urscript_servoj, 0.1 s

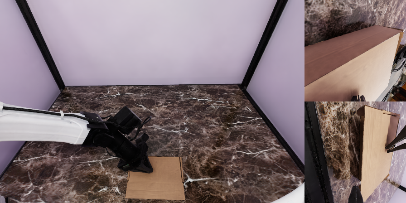R joints 105 119 90 -66 43 14, 41 -10 84, 68 7 -73, 74 -5 68, 0. L joints -54 103 62 -21 32 -55, 165 18 67, -20 -63 -75, -5 -75 65, 0. Camera -87 1 580, 76 0 -65, 0 -100 -1
servoj([1.8386, 2.0786, 1.5691, -1.1459, 0.7546, 0.2407]) # right
rq_move(255) # right
servoj([-0.9422, 1.8020, 1.0881, -0.3663, 0.5585, -0.9677]) # left
rq_move(255) # left

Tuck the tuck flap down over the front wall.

servoj([1.8392, 2.0803, 1.5493, -1.1299, 0.7589, 0.2382]) # right
servoj([-0.9425, 1.8020, 1.0868, -0.3633, 0.5572, -0.9684]) # left
